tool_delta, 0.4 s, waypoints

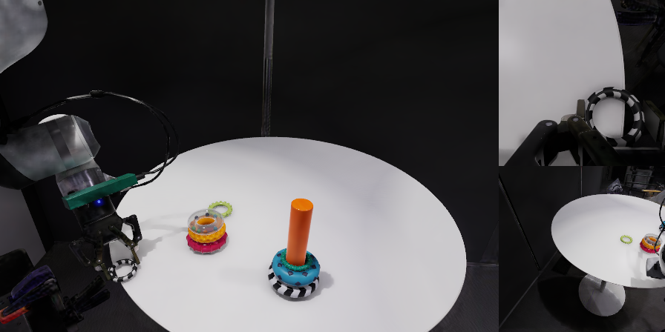R -270 529 499, 44 77 -46, -72 0 -69, 60. Camera 542, 0 49 87, 100 0 0

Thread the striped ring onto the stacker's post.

R592466448500500500460
